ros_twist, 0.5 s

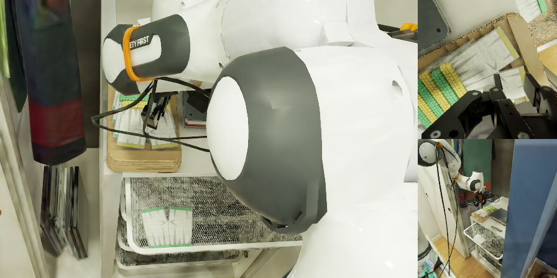R 557 83 123, 1 1 -100, -91 42 0, 33. Camera -10 184 885, 55 -22 -81, -9 -98 20

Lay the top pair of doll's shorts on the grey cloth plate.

twist: {linear: {x: 0.126, y: 0.020, z: -0.019}, angular: {x: 0.00, y: 0.00, z: 0.59}}
gripper: {position: 0.033}
